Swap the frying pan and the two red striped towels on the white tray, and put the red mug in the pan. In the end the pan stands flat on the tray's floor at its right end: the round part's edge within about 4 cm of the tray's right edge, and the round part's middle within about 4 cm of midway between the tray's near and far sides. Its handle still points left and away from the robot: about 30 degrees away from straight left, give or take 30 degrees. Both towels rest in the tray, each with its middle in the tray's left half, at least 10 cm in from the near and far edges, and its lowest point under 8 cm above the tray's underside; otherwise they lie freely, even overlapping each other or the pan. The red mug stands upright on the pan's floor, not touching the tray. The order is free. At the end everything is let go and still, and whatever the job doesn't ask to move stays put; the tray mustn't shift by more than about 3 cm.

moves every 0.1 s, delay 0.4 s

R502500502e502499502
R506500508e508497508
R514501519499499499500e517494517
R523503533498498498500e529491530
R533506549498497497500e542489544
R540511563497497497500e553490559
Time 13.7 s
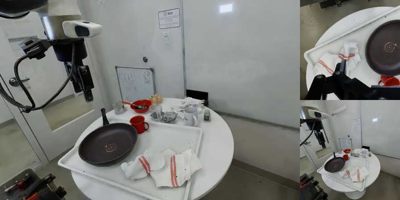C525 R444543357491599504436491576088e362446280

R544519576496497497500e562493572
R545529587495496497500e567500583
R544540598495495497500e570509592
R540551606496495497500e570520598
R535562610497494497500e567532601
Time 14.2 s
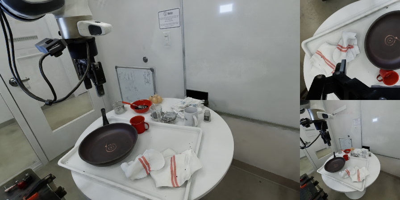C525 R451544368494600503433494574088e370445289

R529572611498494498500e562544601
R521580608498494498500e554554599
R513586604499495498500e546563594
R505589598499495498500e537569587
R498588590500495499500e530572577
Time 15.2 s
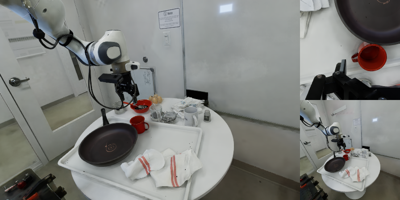C525 R460591434499600498420500561088e404467346

R503515523e503522513
R506503516
R506497512
R505496509
R504497507
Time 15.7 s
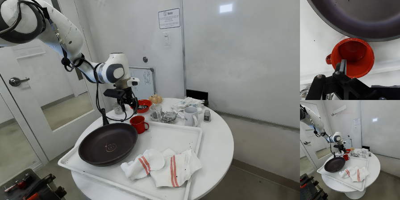C525 R454614448499600498418500557088e408485360

R503499505
R502500503
R501501501
hold
hold
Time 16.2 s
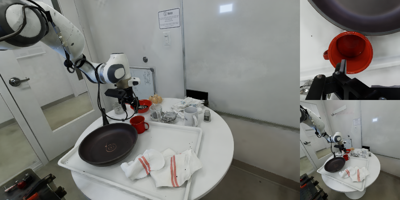C525 R455614451499600500419500558088e408487361

hold
hold
hold
R498511498499498500460
R496522498499498500460
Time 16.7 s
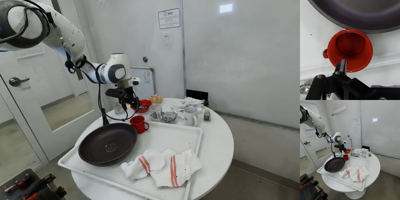C525 R456614452500600500419500559088e408488362

R496521498499498500460
R497526500500499500470
R500525503501499499480
R502524504502499499490
R503518505
R503516505
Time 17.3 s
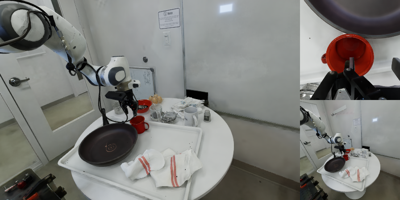C525 R454619451499600498418501558055e409490363

R503513505
R503512505
R503512504
R503512504
R503511504
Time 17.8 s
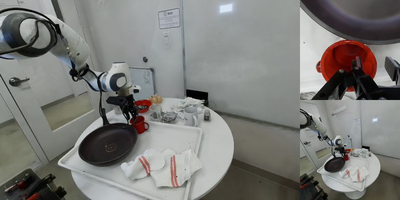C525 R454626450499600497418501557044e409494365

R503508504
R503506504
R503504504
R503503504
R503502504
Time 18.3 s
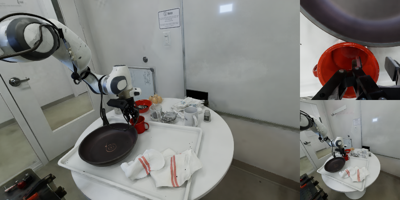C525 R454630450499600497418501557044e410497366

R503502504
R503502504502500499460
R503503503502500499460
R502503502502500499460
R501502501501500499469
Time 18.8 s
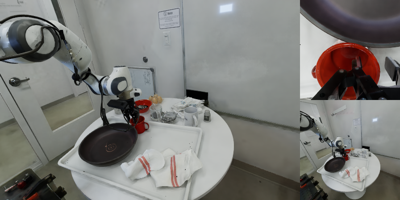C525 R454631451499600497418501557044e410498366

R501501500500500500479
R500500499500500500489
R500500499500500500491
R500500499500500500491
R501487500500500500491
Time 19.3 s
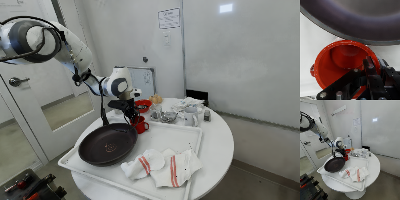C525 R454631452500600499418501557010e410498366

R502474501
R503456502
R504439502
R495431493
R487430483497500501491
R473449469497500502491
R461468458496500502491
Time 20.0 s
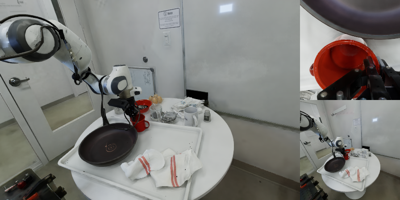C525 R456626454501600501418500557009e409495365

R453484451496500502491
R451492450497500501491
R452493451
R453492451
R455490451
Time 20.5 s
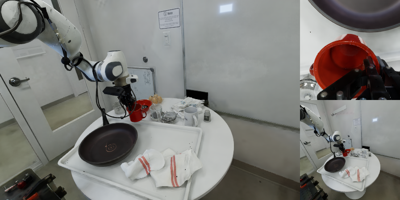C525 R452610452501600501418500557009e406484360

R455490451
R456489452
R462502458
R468514464
R475522470
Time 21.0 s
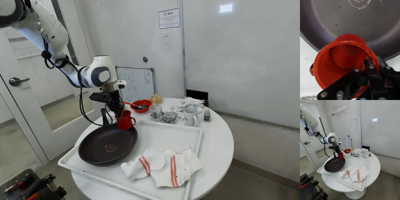C525 R436613438500600499418501557009e400474356

R483525478
R490524486
R494521492
R496518495
R497512497
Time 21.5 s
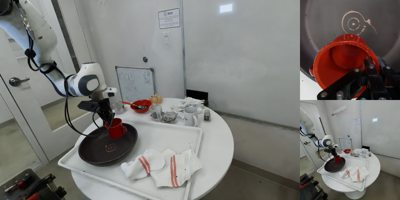C525 R426618428500600499418501557009e397470353

R498509498
R498507499
R499506500
R499507501
R499507501
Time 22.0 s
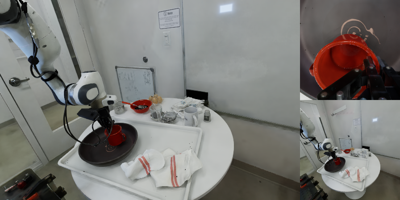C525 R424626425500600499418501557009e398473356

R499506501
R499504501
R499502502
hold
R499499502500501500536
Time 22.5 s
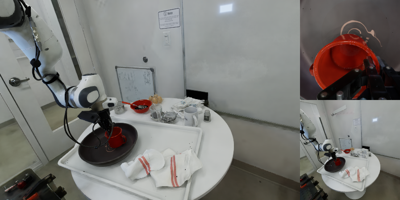C525 R424629425500600499418501557009e398475358

R499499501500501500536
R499499501500501500535
R499500500500500500526
R498500499500500500516
R498500499500500500506
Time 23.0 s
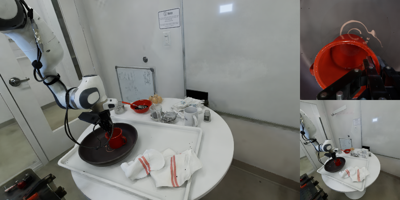C525 R424630425500600499418501557014e398476358

R498500499
hold
hold
hold
hold
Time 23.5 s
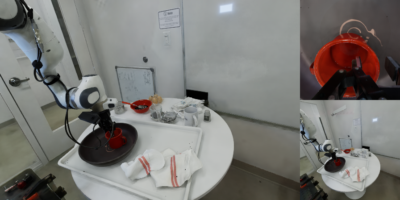C525 R424630426501600499418501557044e398475358

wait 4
R500485499
R500470500
R498459505500499500510
R495452507500497500510
R491458511498490501508
R488467513497483501500
R486479519497477501500
R488488525497473501500
R489494531497472501500
